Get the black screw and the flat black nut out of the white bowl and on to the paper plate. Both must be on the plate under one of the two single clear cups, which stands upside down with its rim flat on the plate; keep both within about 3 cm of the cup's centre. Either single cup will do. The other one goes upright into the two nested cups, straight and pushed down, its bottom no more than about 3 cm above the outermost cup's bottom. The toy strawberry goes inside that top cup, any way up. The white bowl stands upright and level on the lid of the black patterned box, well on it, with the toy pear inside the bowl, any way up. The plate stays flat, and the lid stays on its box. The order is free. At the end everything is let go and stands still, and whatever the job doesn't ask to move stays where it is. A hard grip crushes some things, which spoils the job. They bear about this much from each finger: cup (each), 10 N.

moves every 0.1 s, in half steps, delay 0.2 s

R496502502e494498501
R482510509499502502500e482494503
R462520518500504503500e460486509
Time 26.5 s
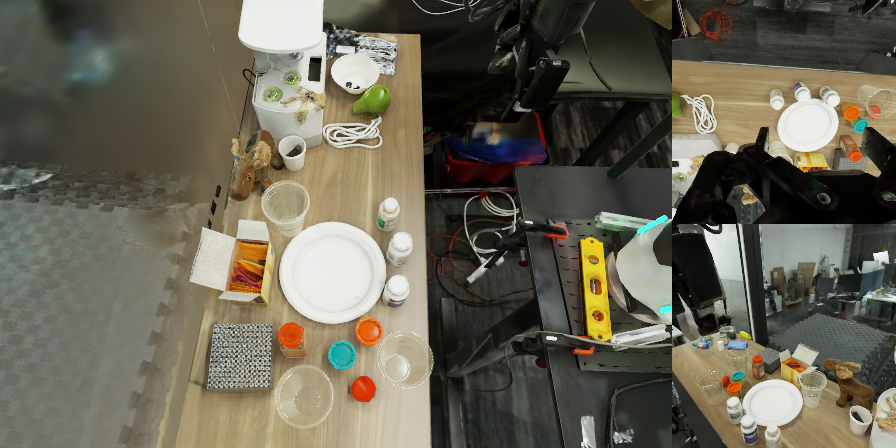C564 R554615347489599493502493400081e676532319

R437534534501508506500e432480515
R414552549501512506500e401474521
R393568566501514506500e370472524
R378586579502518507500e342476527
R368604597507520508500e318484528
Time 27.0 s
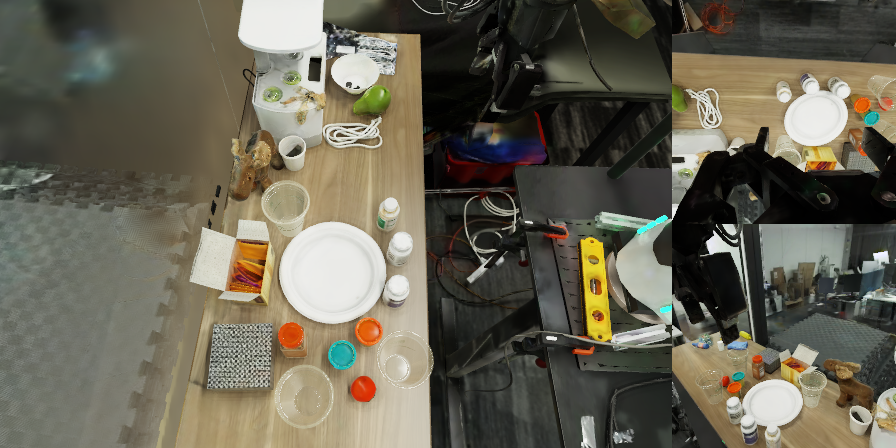C564 R548620351486599495499494400081e669530320

R366622613512520507500e300496529
R371638629518522507500e287514526
R379650644523520506500e279532526
R392658657529520505500e276554523
R407664667535518505500e279576517
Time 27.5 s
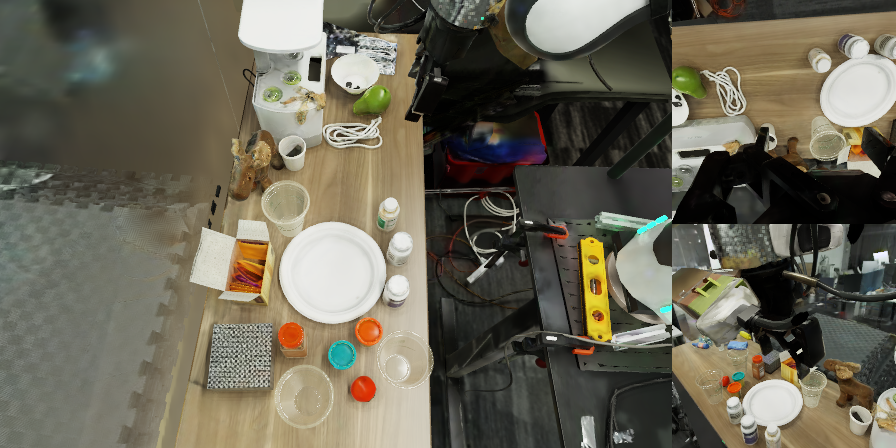C564 R528639369480598503486500401081e641529324

R422660671542514503500e286594511
R436652669546508503500e297612504
R448640664549504503500e314626499
R460628655550500502500e332636496
R469612644551494500500e353642492
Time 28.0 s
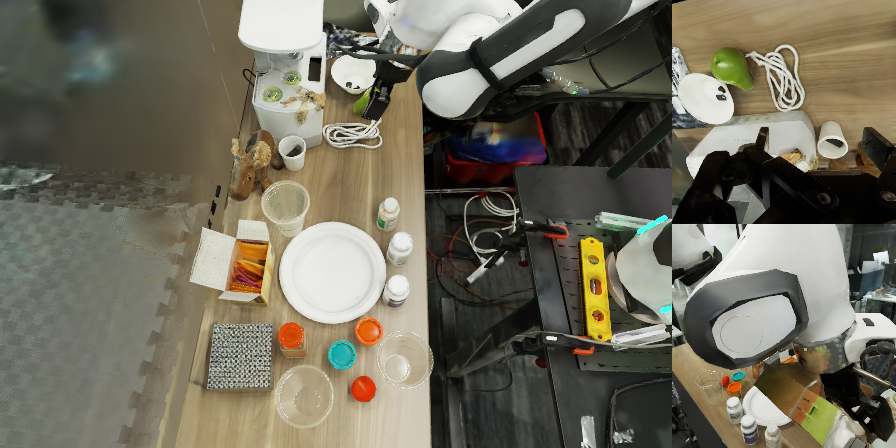C564 R516668397478594526475521405081e606541327

R474596628551490500500e372642490
R477578612548488500500e394636489
R482562593543486501500e415624488
R483546576536486500500e433608490
R484532559528488500500e452586492
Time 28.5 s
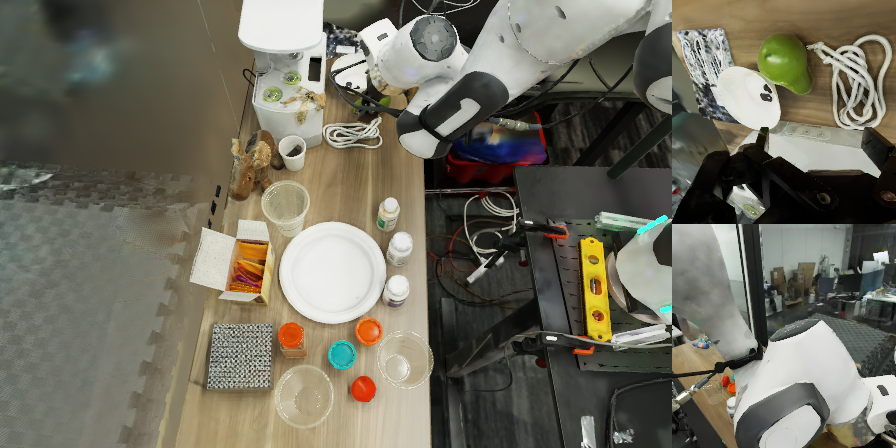C564 R514688420477583551476546414081e582562327

R485516542521490499500e468562492
R484504526514494501500e481538492
R484498513509496502500
R487494507
R491492505
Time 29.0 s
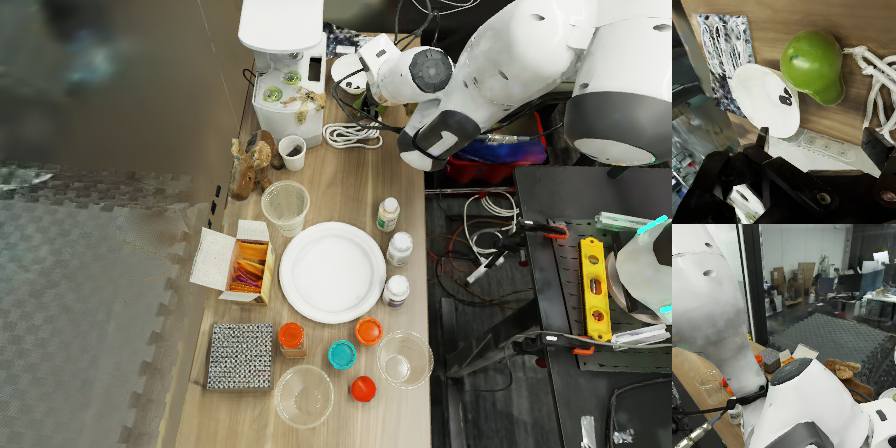C564 R514695428474575561482558421081e575575326

R491492505
R493494505
R495496503
R497498503
hold
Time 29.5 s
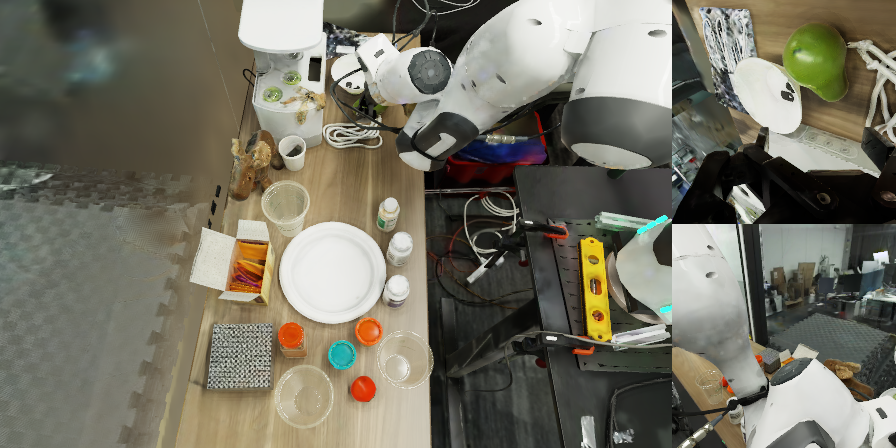C564 R513694429473574562482559421081e574576326

hold
hold
hold
hold
hold
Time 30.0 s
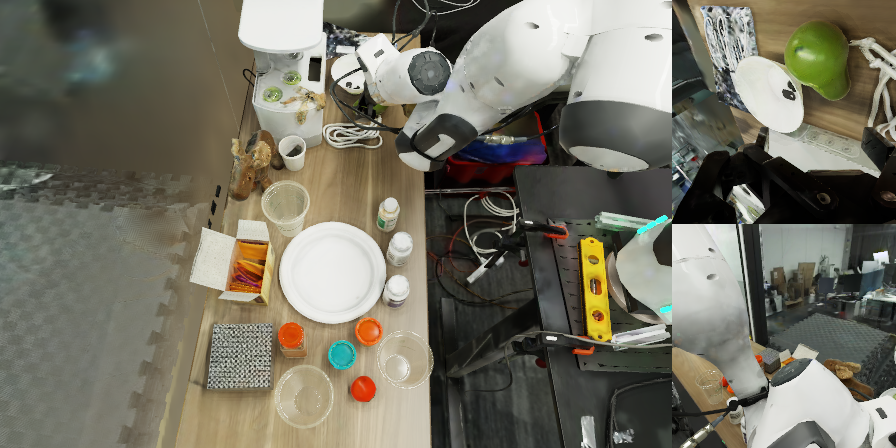C564 R512694429473574562482559422081e574577326

R489518520500500500460
R481532533500500500460
R477542545500500500460
R477548548498500499460
R479550542496500499460
R480544535496500499468
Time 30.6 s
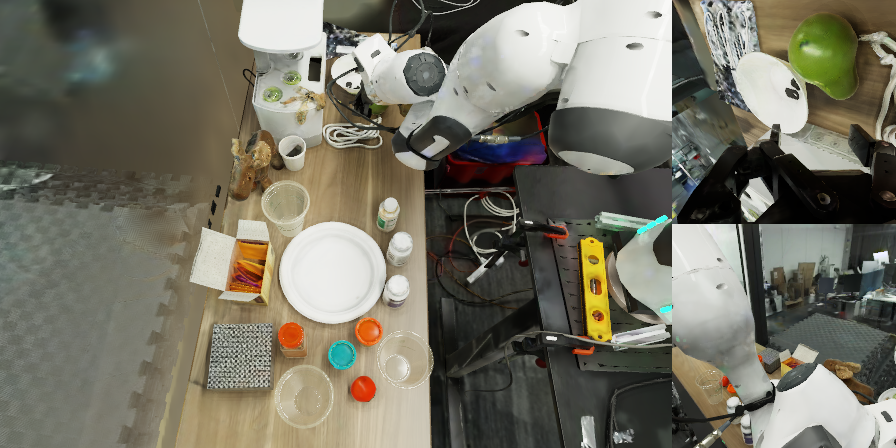C564 R510696432473572563482561423057e573580327

R483536525496500499476
R487530520494500498485
R487526516494500498493
R489526514494500498500
R490524515494500498500
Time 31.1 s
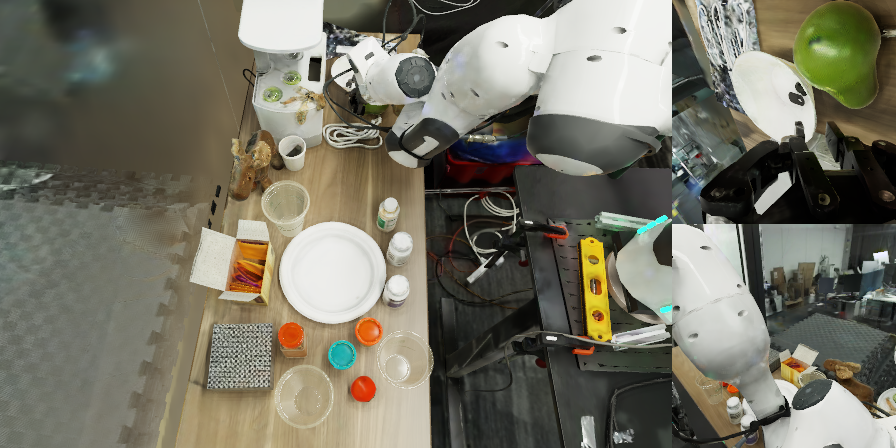C564 R508702438472572564481561423021e571588332

R493526515494502498500
R494524513494502498500
R495520509494500498500
R498516506493500499500
R497514503493500499500
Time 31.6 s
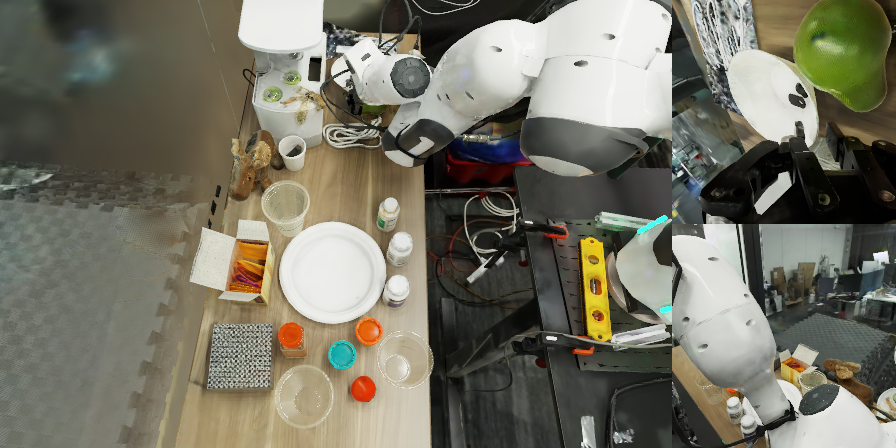C564 R507704440472572564481561423021e571591333

R499510502494500498500
R499508502494500498479
R500506500494500498479
R500504500497500497481
R503500500497500497490
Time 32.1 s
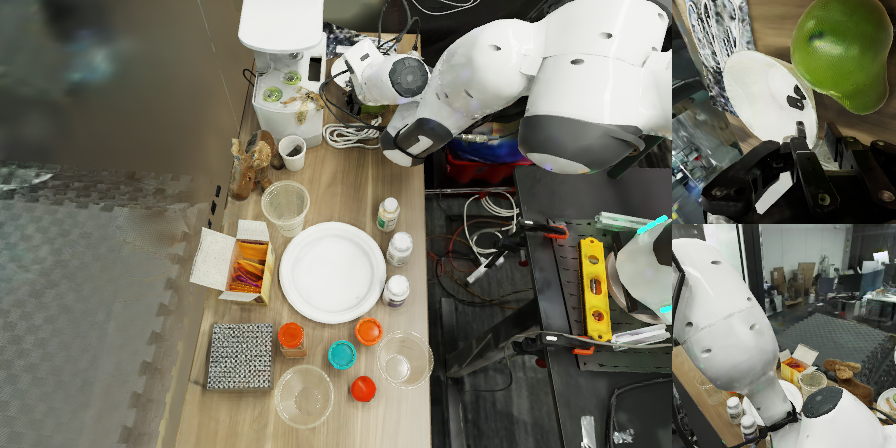C564 R506706441473573563481560422014e571591335

R503500497498500499495
R504500495498500499495
R504500495498500499495
R504500495
R504500495
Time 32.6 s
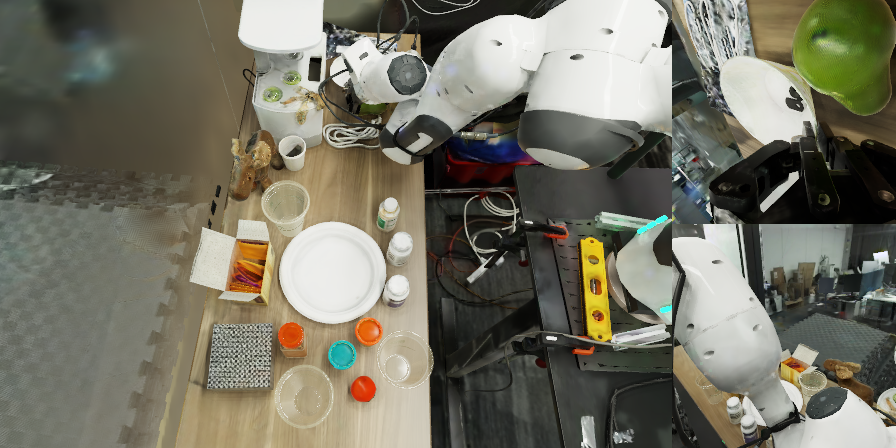C564 R506706441473573562481559422005e571591336

R504500495
R504500495
R504500495
R504500495
R503500497
R503500497
R504500498
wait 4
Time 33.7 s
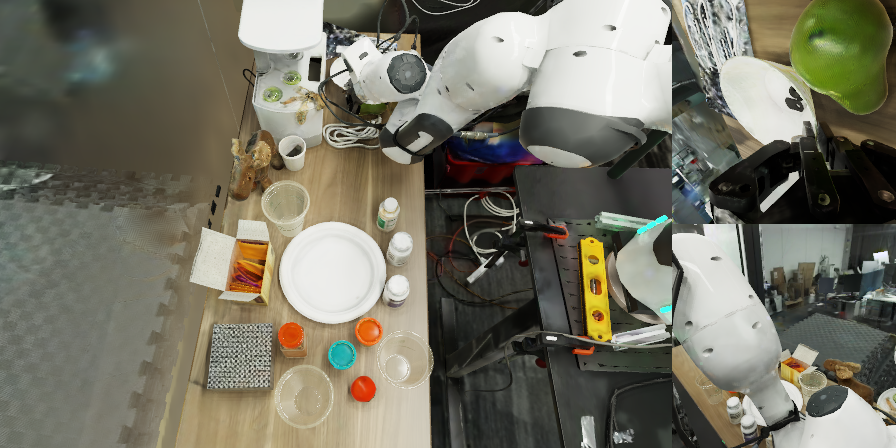C564 R506706441473574562481559421005e571590336

hold
R511458499
R522416498
R538374484
R548342472499500502495
R559340442496500502495
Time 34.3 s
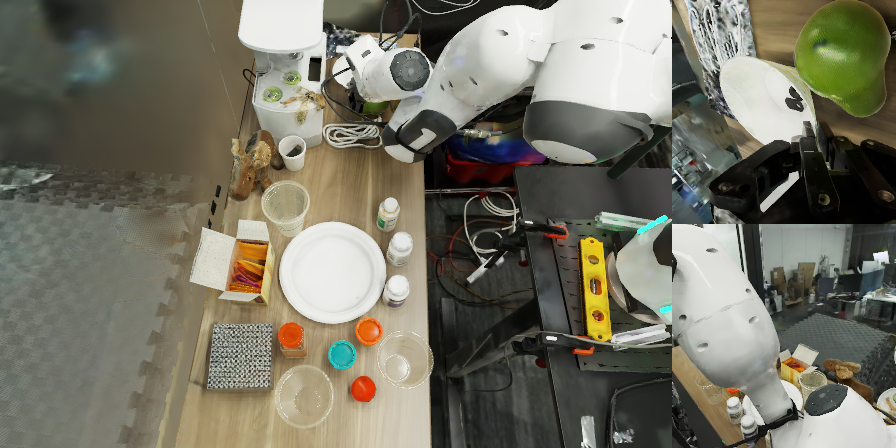C564 R508703440474574561482559421005e573586335

R569352414493502502495
R556396424494502501495
R541428417493504499495
R527450419493504499495
R517454419494504501495
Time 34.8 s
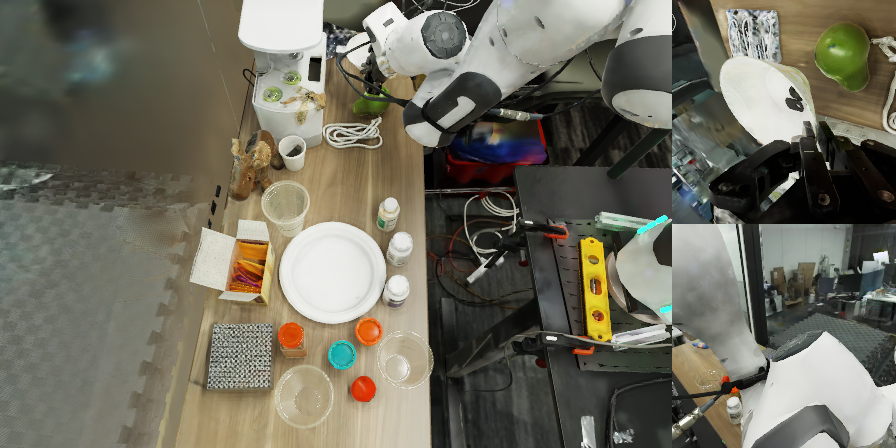C564 R516681430473576559482557420005e581564327

R509456441497506503495
R502458440496508505495
R496458438495510506495
R491460431494512508495
R489460447495512509495
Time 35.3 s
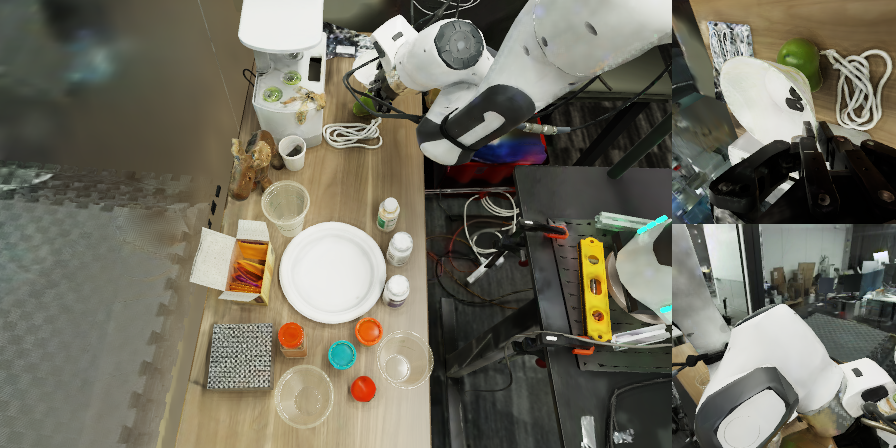C564 R520678414475580555485553417005e586556317

R485462442495512509495
R482464439495512509495
R478464431495512509495
R479464447497512510495
R475462444497512510495
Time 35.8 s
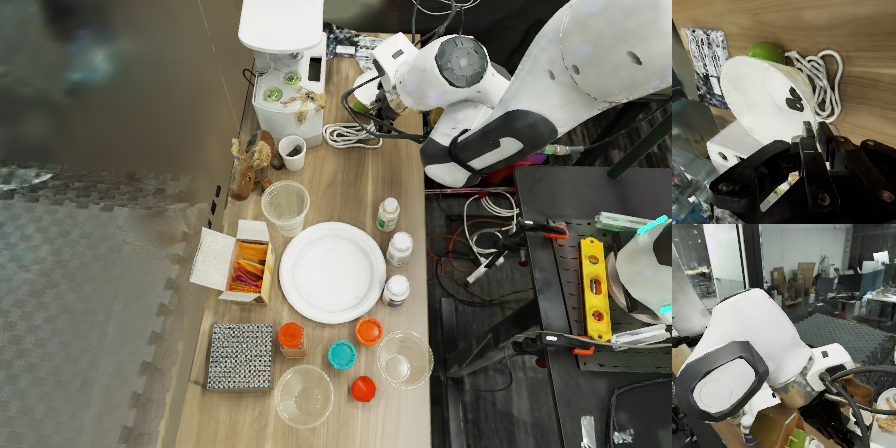C564 R519677398477582552484549414005e590552307

R474462443497512510495
R471462433495512509495
R470462448497510510495
R467462442496510512495
R466462440496512512495
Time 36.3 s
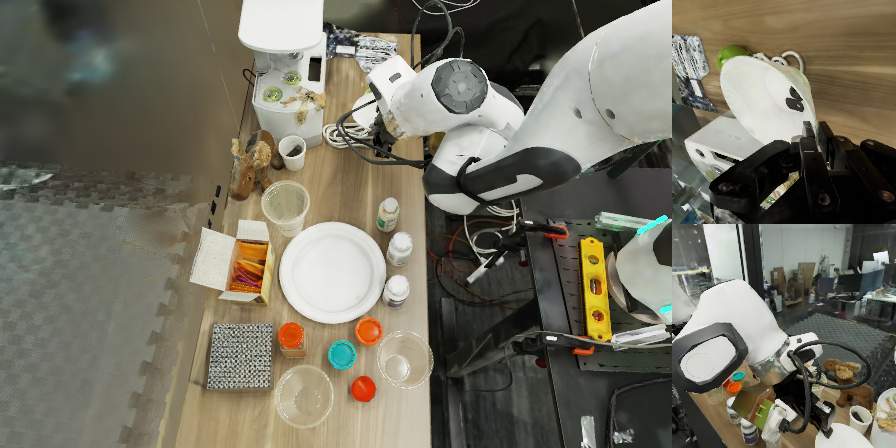C564 R518677383479585549483546413005e594551297

R465460431493512512495
R465460444496512512495
R464460440494512513495
R462460439494512513495
R459460429494512513495
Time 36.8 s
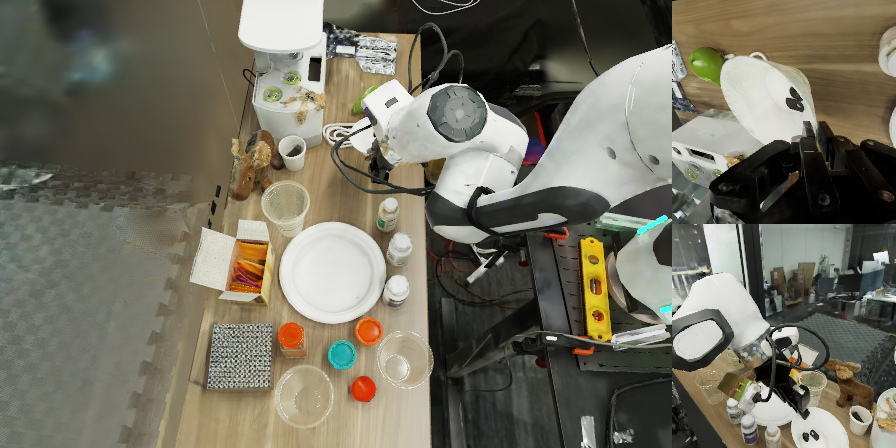C564 R517677368480587545482542411005e598550289

R461460443494512513495
R459460439494512513495
R457460435494512513495
R455460425493512512495
R455458438494512513495
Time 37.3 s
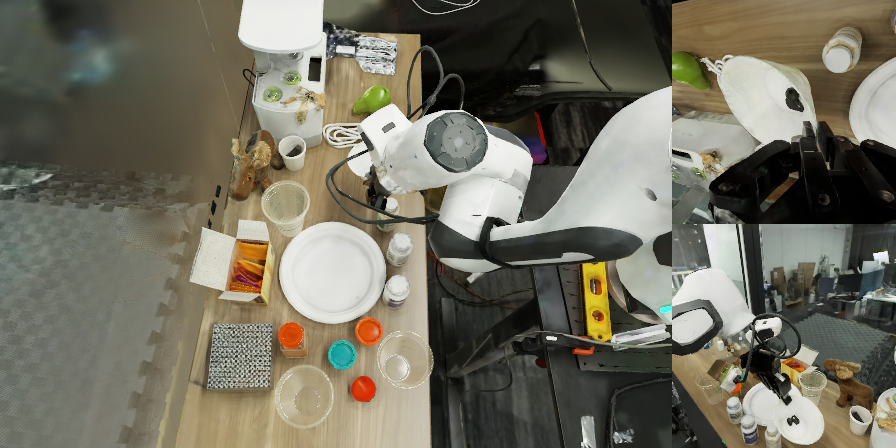C564 R516677354481589542481539410005e603549282

R450458434494512513495
R445456431493512515495
R440456421492512514495
R442456435493510515495
R440460431493510515495
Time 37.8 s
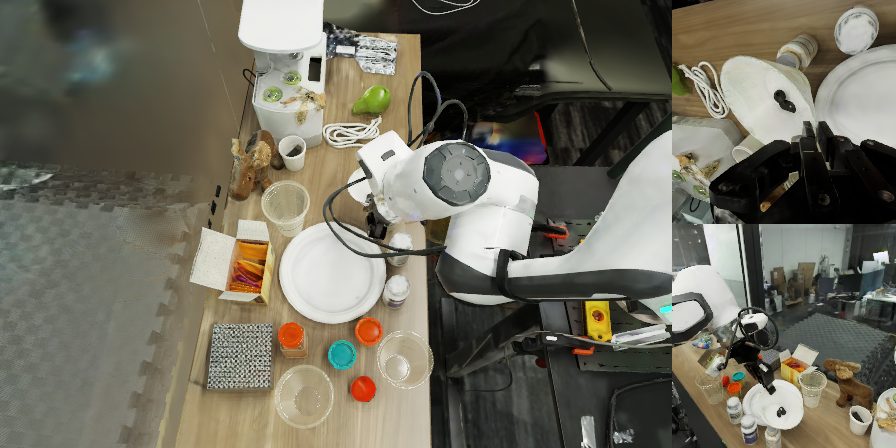C564 R515678340482590539479535409005e608549277

R438462427493512515495
R435464417492512514495
R435466430493512512495
R430472428493512512495
R426480426494512513495
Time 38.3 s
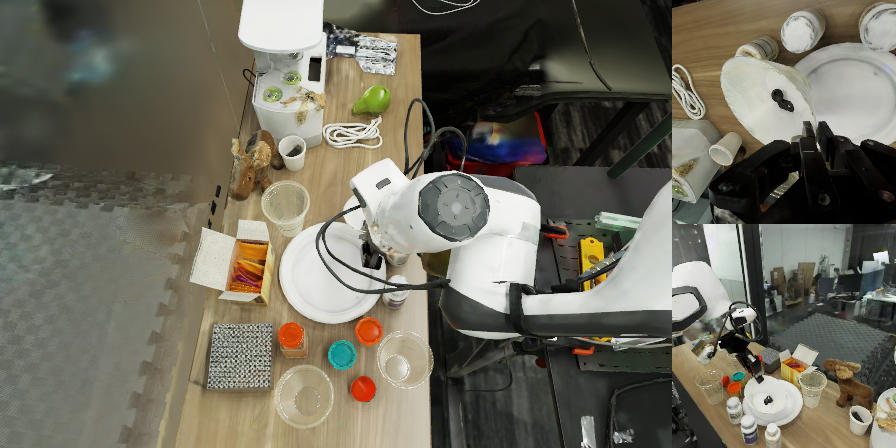C564 R513677325483592535478531408005e611549274

R420486418494512513495
R425486434496512515495
R418498436497512513495
R411506441497512513495
R408512442497512513495
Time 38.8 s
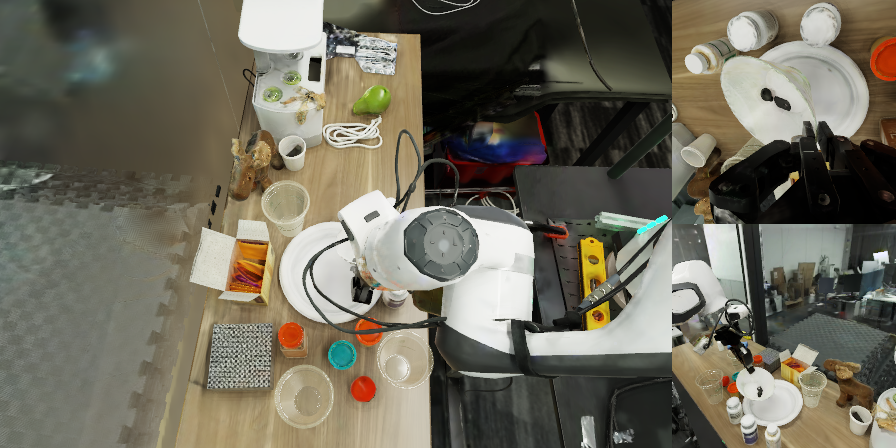C564 R509678311483594530476526406005e612550271

R408512449498512512495
R412512463498510512495
R414510472498510512495
R420508482498510512495
R424504486500510510495
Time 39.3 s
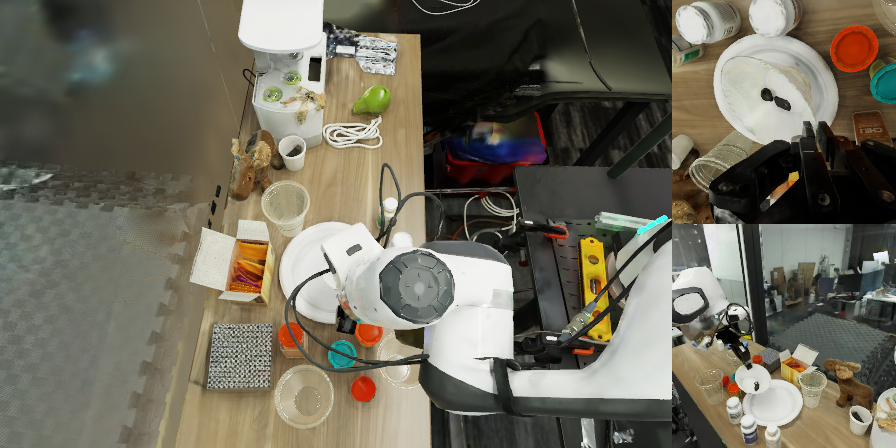C564 R503683301483594528475524406005e608556268

R429502486500510510495
R433500485500510510495
R436500484498510512495
R437500486498510512495
R439498487497510510495
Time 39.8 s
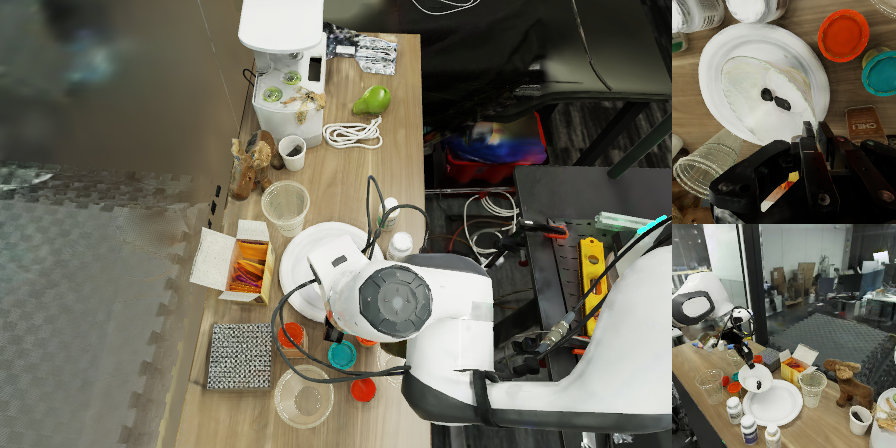C564 R499687299483594528475523406005e605560267

R443496491498508509495
R447492493500508510495
R450488496500508510495
R451488494500508510495
R453488495500508510495
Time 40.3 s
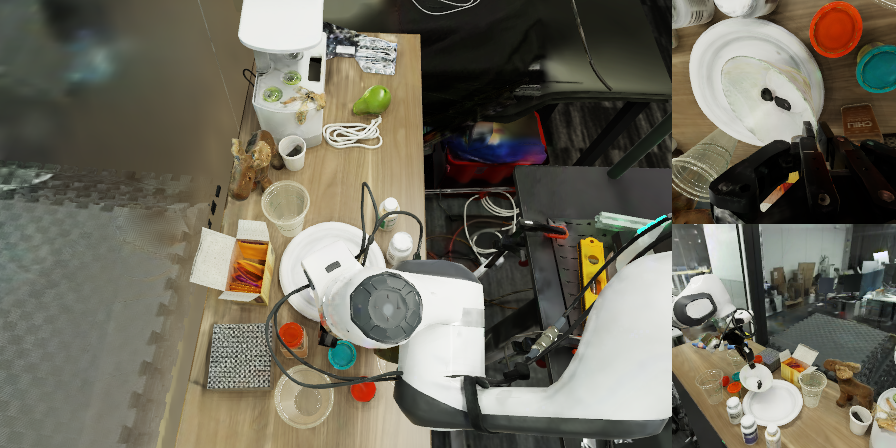C564 R497688297483595528474523406005e603562266

R453486495500508510495
R457488496498506509495
R468490498499504507495
R480492499
R492496501
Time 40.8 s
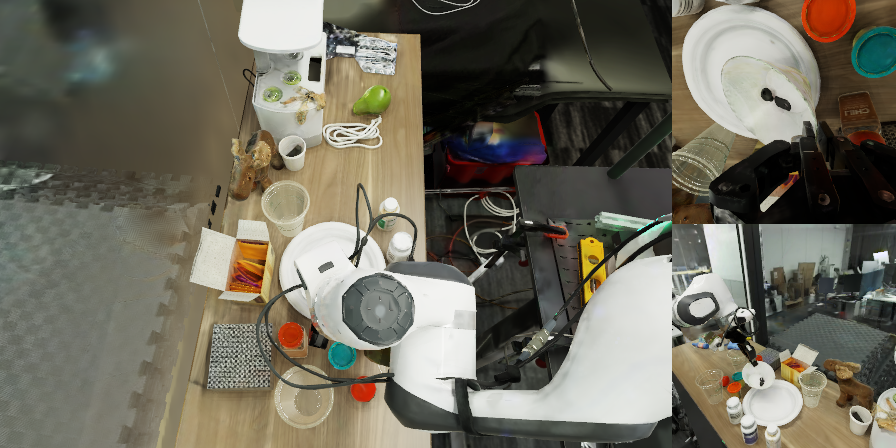C564 R492688297481594528471521407005e602563266

hold
R503498500
R506498499
R506498499
R506498499
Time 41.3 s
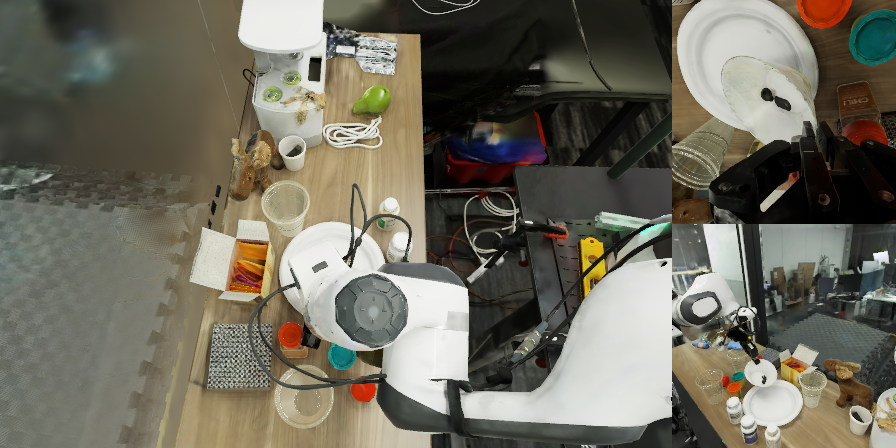C564 R490687297479594528470521407005e601564265

R506498499
R506498499
R506498499
R506498499
R506498499
R506498499
R506498499
R504498501
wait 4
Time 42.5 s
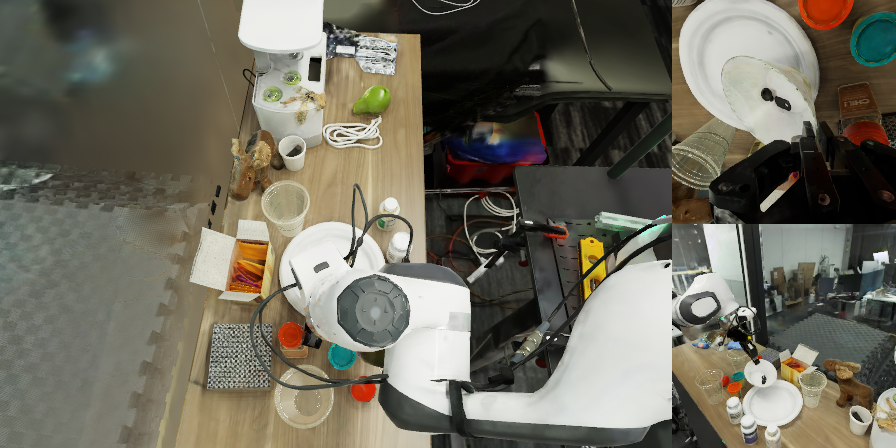C564 R491687297479594528470522407005e602564265

hold
R500500497487500500495
R498504499474500500495
R496506499463500501495
R490506502455498502495
R487502507452496505495
R486498504454496506495
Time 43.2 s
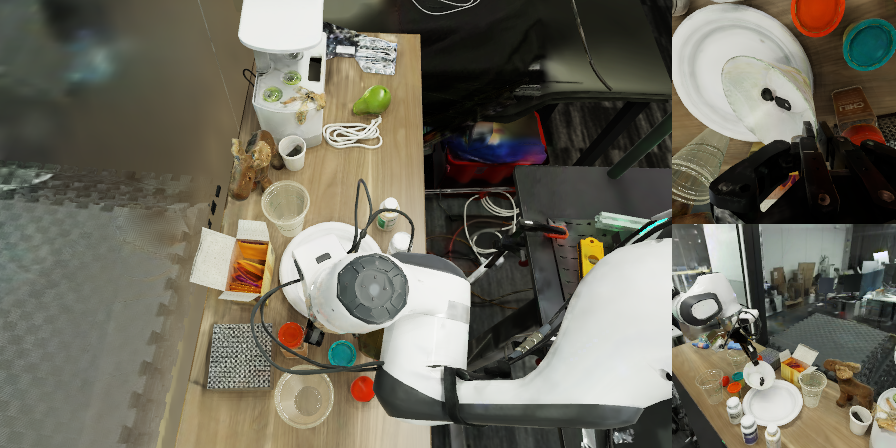C564 R492688297481596519468512406005e600561270

R489496504458498507495
R492498501461498507495
R496502502461498507495
R498508506462498506495
R498508512465498505495
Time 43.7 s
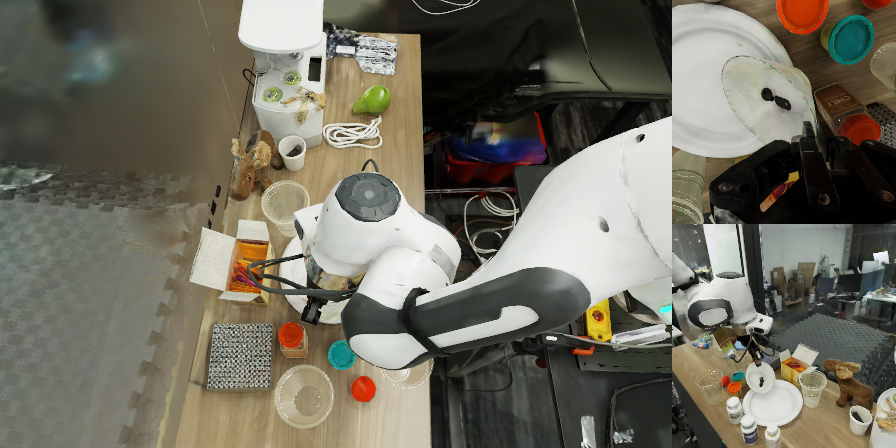C564 R490689298479597492469485406005e593555288

R500508513466498504495
R500506513465498502495
R497504513465500502495
R493502515465500502495
R491502518466500504495
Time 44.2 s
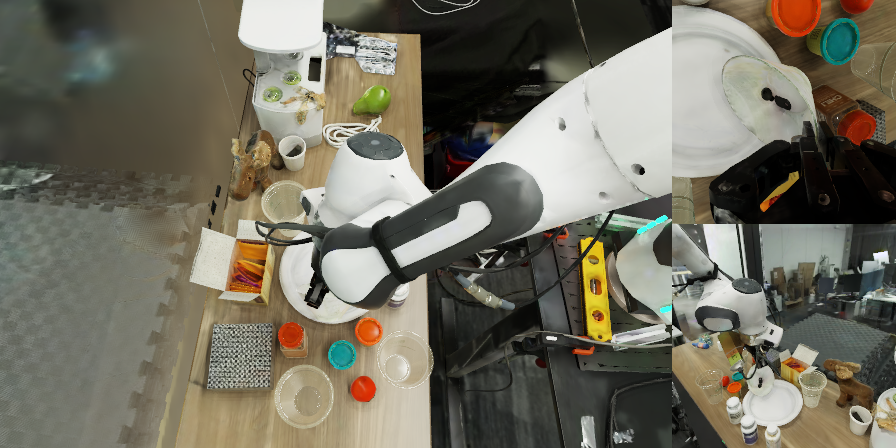C564 R491690300477593471470465411005e590553300

R491502518466500504495
R491502521466500504495
R490502522469500503495
R488502524469502503495
R487504526469502503495
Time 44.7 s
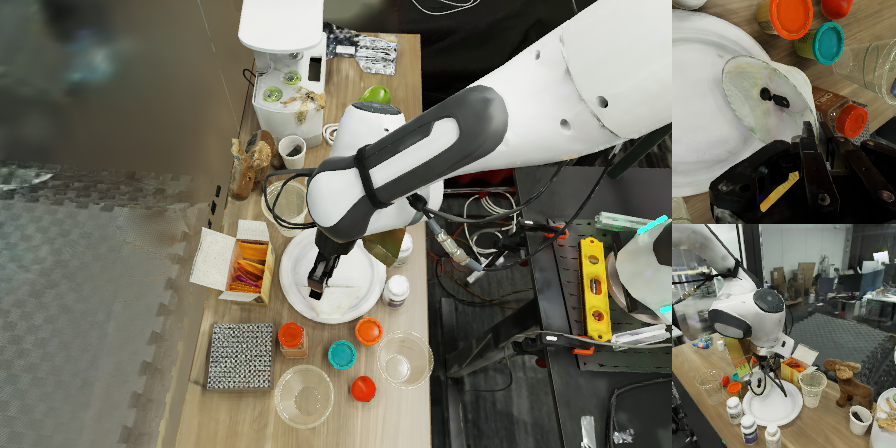C564 R492688303476585453471447420005e589553310

R489508527469502503495
R489512527470502502495
R487518526473502502495
R485522522477502500495
R484524520479502501495
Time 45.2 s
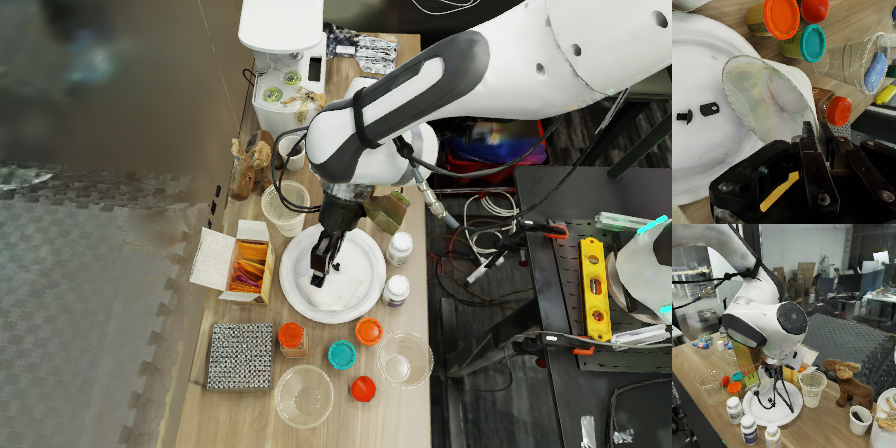C564 R492685307475574438472433431005e588553317

R485526519479502501495
R487526520479502501495
R486526517484502500495
R486526514490502500495
R485526509494502498495
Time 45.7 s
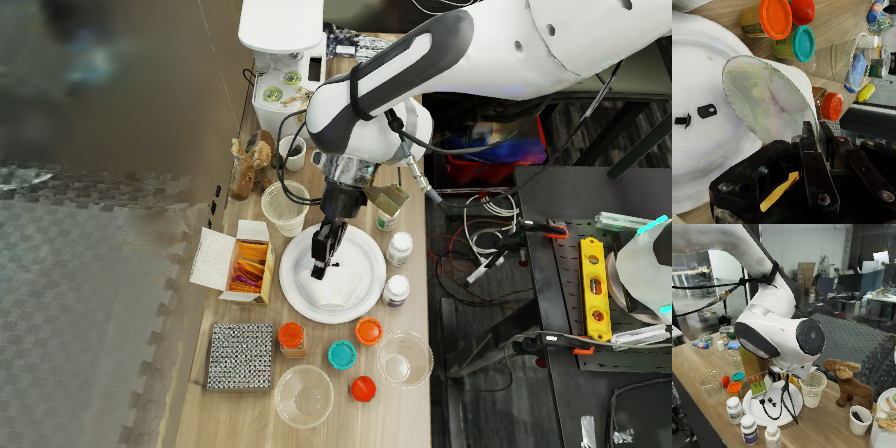C564 R492684310474566430473425439005e586556322

R485526503
R488526503
R488526506
R489526507
R492518507
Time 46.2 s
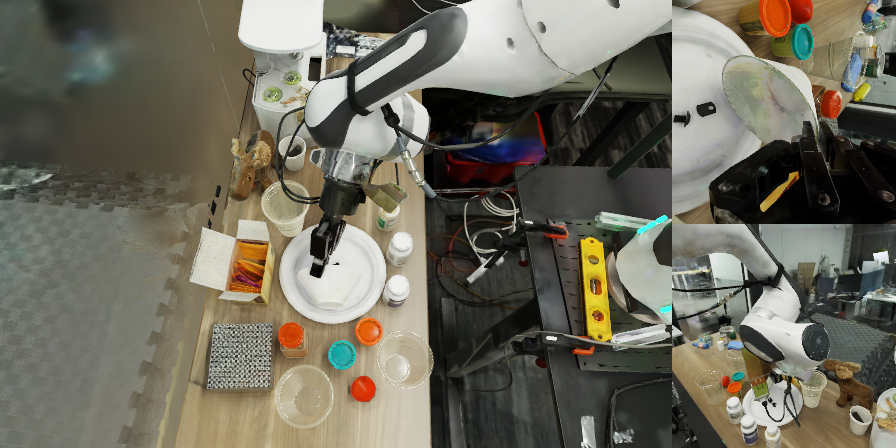C564 R492685310474565428473424441005e585557324

R495510503
hold
R498494499
R500492497
R503494497
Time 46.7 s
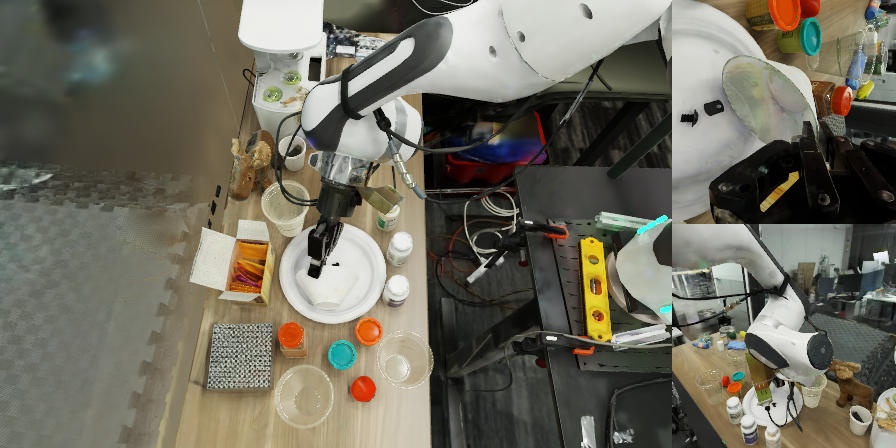C564 R490688311474564428472423442005e583560325

R504494498
R506496499
R506496499
R506496499
R506496499
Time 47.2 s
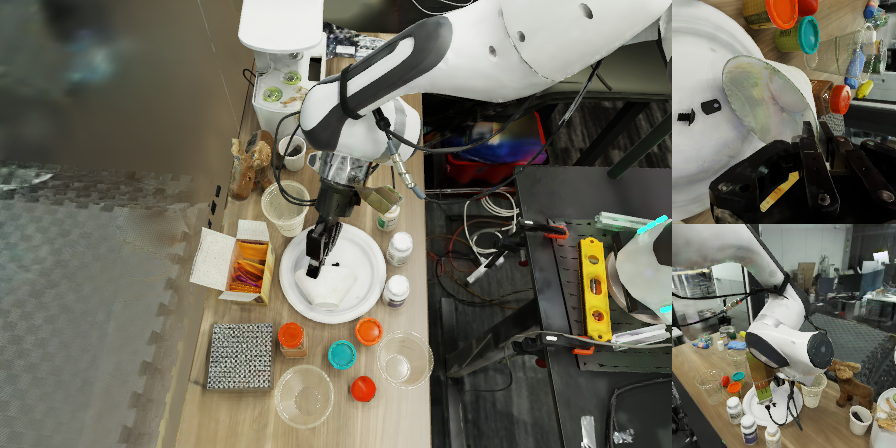C564 R490688311474564427472423443005e583560325

R506496499
R506496499
R506498499
R507500501
R506500499
R506502499
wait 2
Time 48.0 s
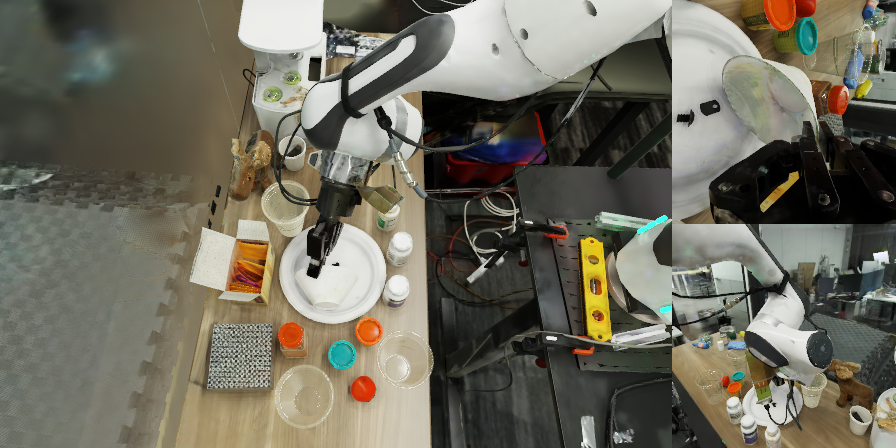C564 R490687311474564427471423443005e584560325

hold
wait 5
R498458499510500500495
R499416494521500499495
R501372486533502501495
R508342478540502501495
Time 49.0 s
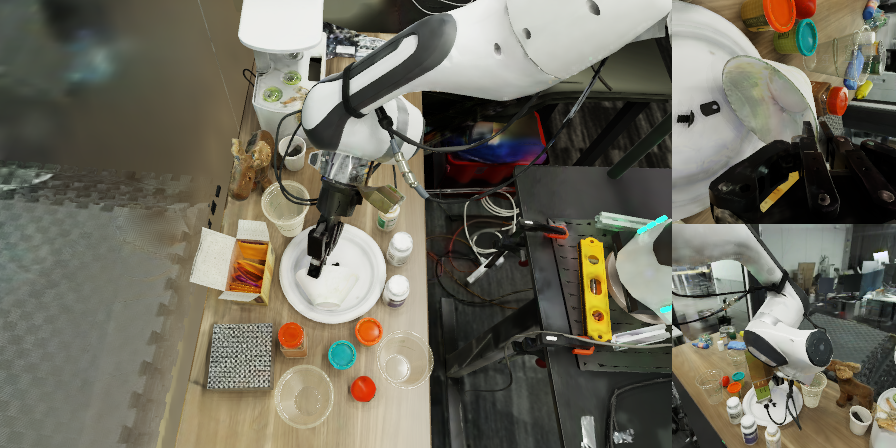C564 R490686311474565428472424441005e585558324

R523348468546504506495
R540368463549504509495
R554402459550506514495
R561426459550506517495
R563440460551504520495
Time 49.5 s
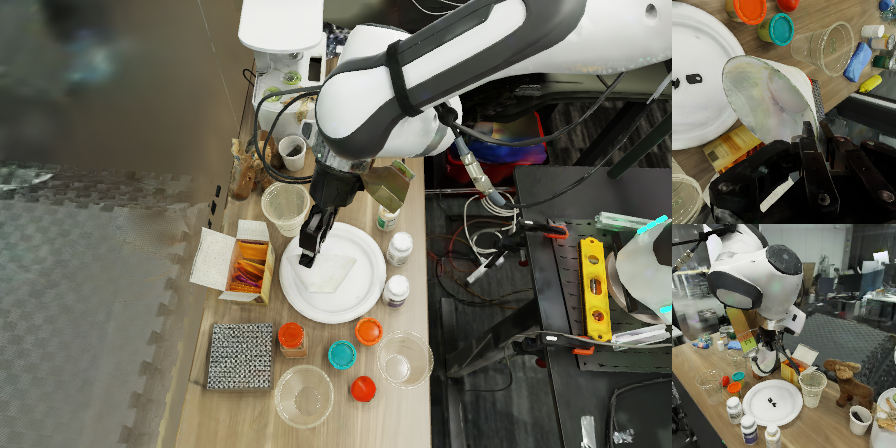C564 R489661306471581448474441423005e602542315

R560444464551504520495
R551446462551504520495
R539450467545504518495
R528460471534502515495
R516472477528502513495
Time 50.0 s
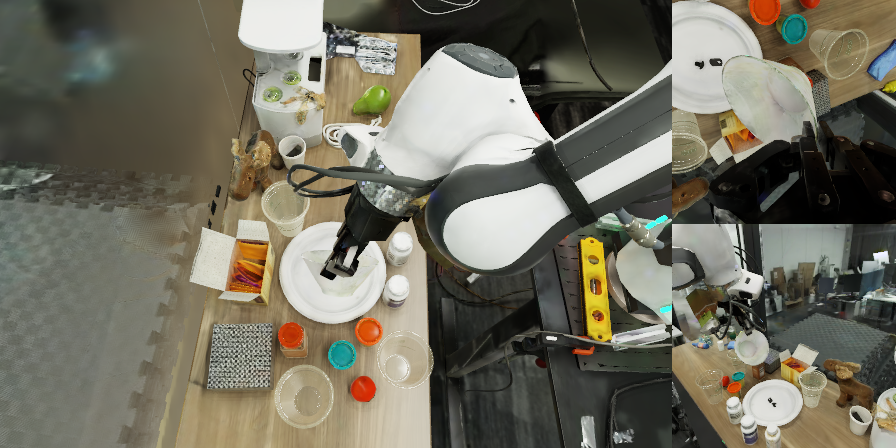C564 R498650298460589479477468408005e620532311

R508480483524502512495
R499484482525500510495
R495486481525500510495
R475498470534500509495
R457510461542498508495
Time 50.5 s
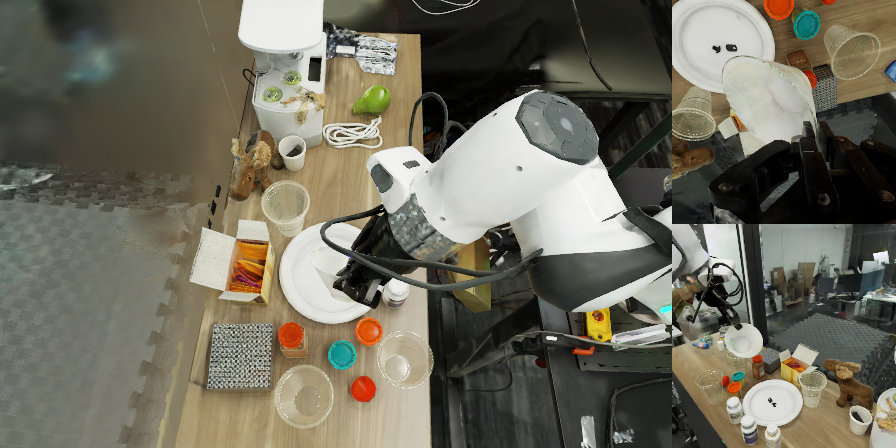C564 R502646293454589496480485403005e626530312

R430526462543498504495
R406540463541498500495
R390556468540498498495
R401550477532498498495
R401556477532496498495
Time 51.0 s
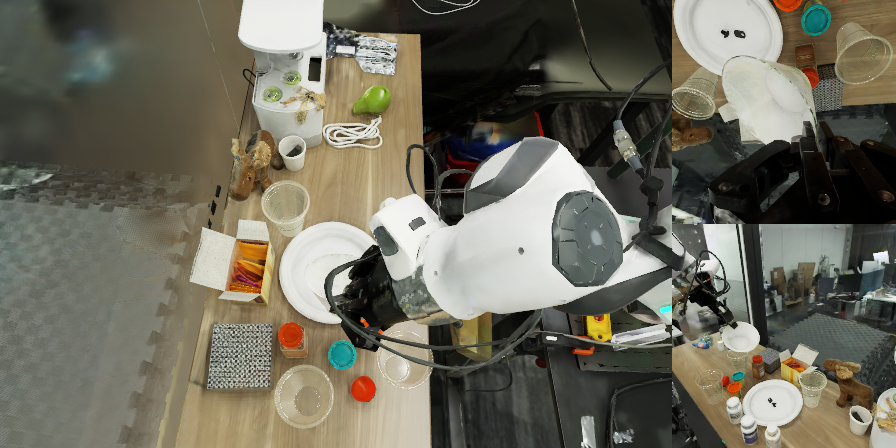C564 R500648285452587513483505402005e622532308

R400558474532496498495
R397560471535494495495
R409550473531494497495
R409554470531494497495
R407558469532492495495
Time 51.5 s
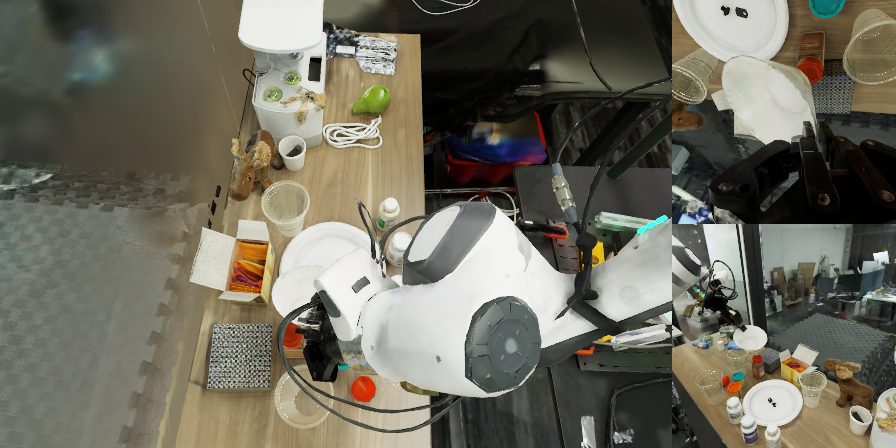C564 R487657280454585525485521403005e609540296

R401564467535492492495
R414556470529492493495
R414562467529492493495
R414566467530492491495
R414566467530492491495
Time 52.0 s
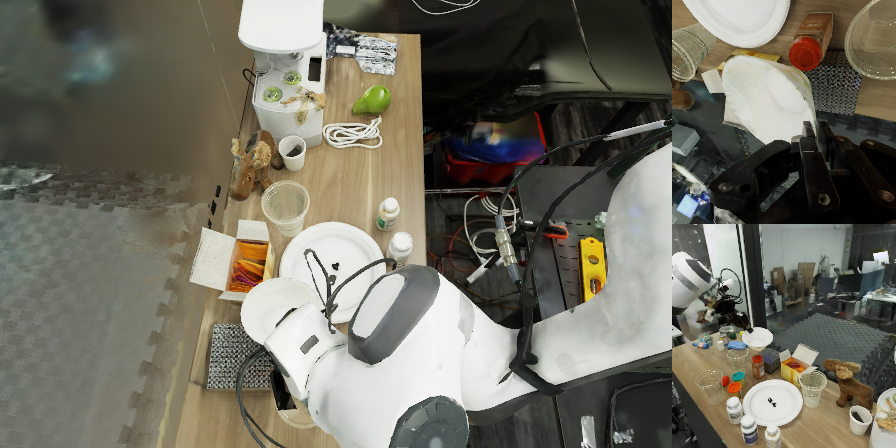C564 R476665275454581537488536407005e598551287

R419562466527494491495
R428560468525494492495
R439552474519496492495
R448546479516496493495
R455540482515496491495
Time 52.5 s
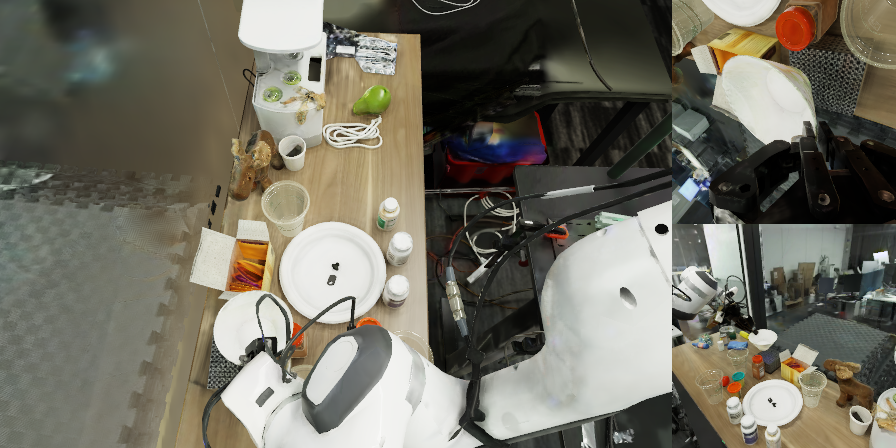C564 R465673270455576547492549413005e590564279

R463536486513496493495
R467536487512496492495
R472536487511498493495
R473536489509498492495
R476536488509498492495
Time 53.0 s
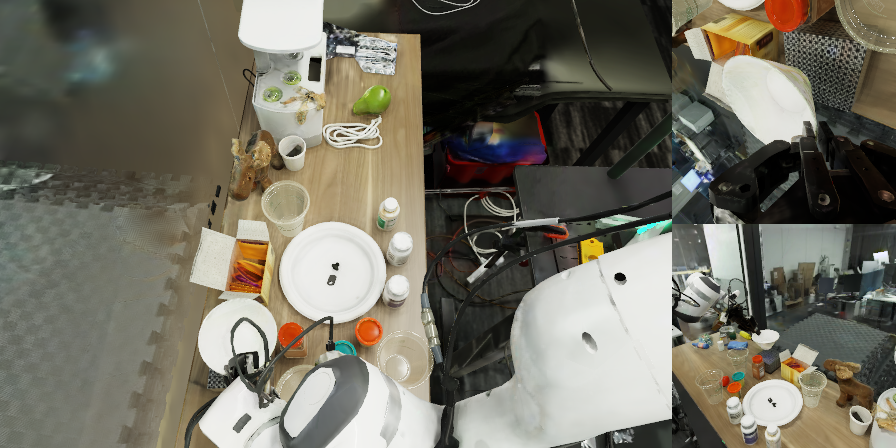C564 R460676268455573551494555416005e587573276

R481532492508498491495
R487530494506498492495
R490528497503500493495
R491526498503500493495
R493524499503500493495
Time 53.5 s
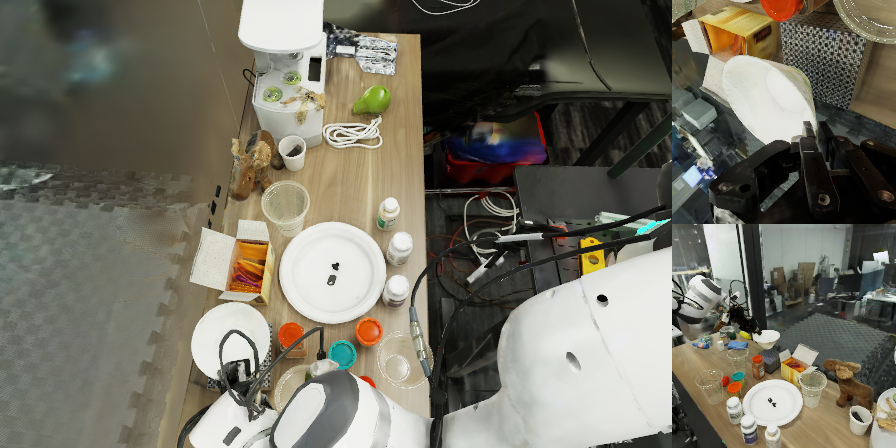C564 R457677267455572553495557418005e585577275

R494524501503500493495
R494522498502498494495
R493514497
R491506498
R496498499
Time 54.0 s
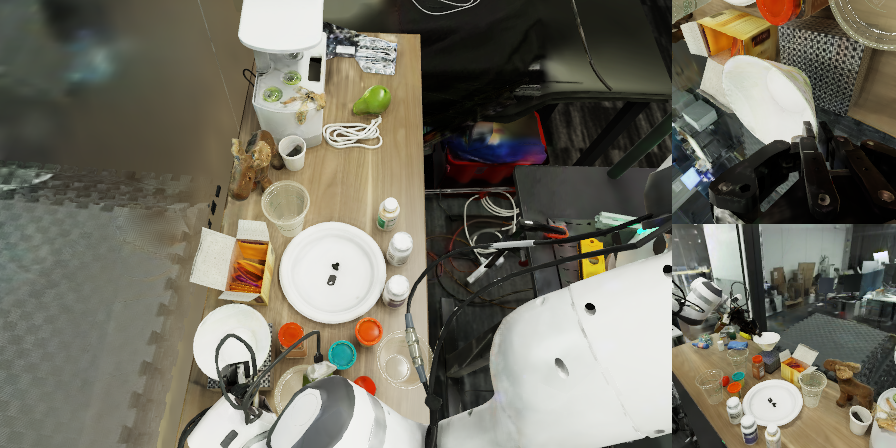C564 R457680267457572554496559419005e584580274

R498494499
R501494498
R504496498
R506498499
R504498501
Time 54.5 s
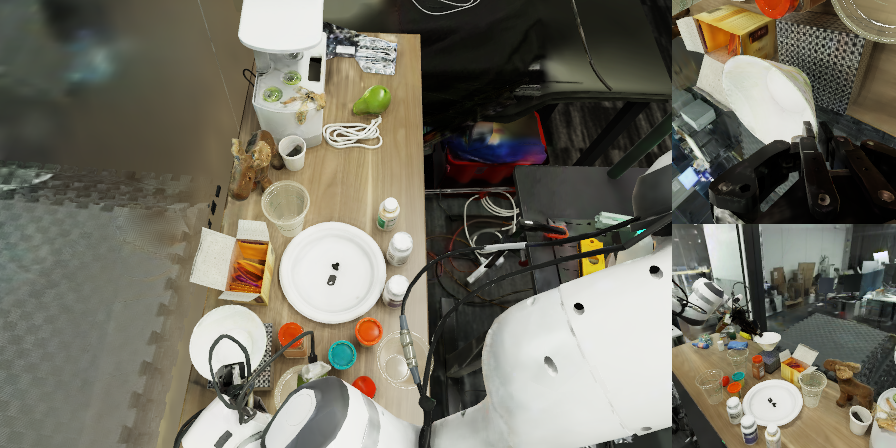C564 R456681266456572554497559419005e583581275

R506498502
R506498502
R506498502
R506498502
R506498502
R506498502
R506498502
R504498501
R504498501
R503496500
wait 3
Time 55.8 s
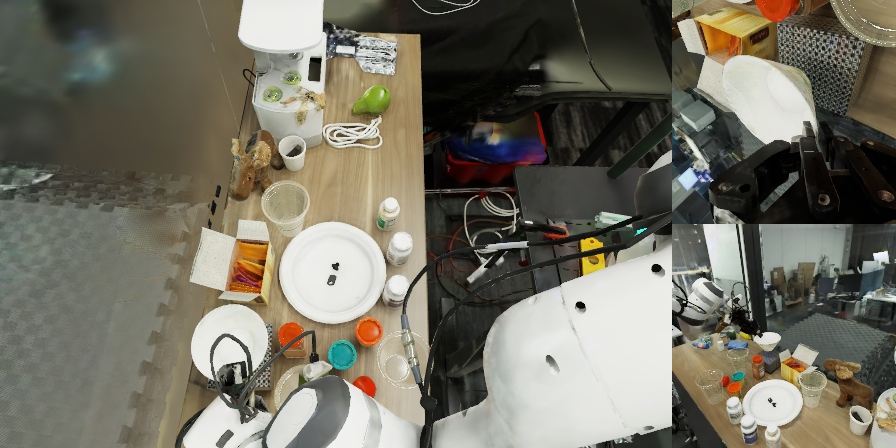C564 R456681267457572554497559419005e583581275

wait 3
R497516497
R498530496
R497538495
R495542493
R492538491
